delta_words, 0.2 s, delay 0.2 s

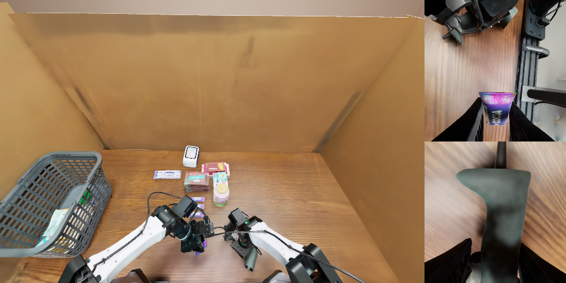R 143 887 205, 0 100 0, 69 0 72, 49. L -35 762 180, 55 81 -20, 15 -33 -93, 25. Camera 913, 1 71 71, 100 -1 0

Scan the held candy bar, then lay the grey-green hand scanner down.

R left 3 up 11 away 6 tipaway 1 tipleft 1 close 7 L right 0 tipaway 0 close 6
